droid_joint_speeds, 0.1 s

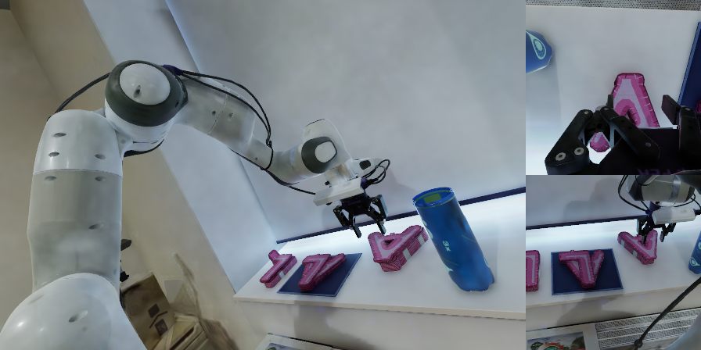R joints -6 25 0 -112 0 137 -15, 619 -57 122, 0 0 -100, -15 99 0, 66. Camera 39 -464 421, 63 78 -2, 69 -57 -45

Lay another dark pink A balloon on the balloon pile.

[0.00, 0.10, -0.01, -0.18, 0.01, 0.28, -0.02, 0.25]
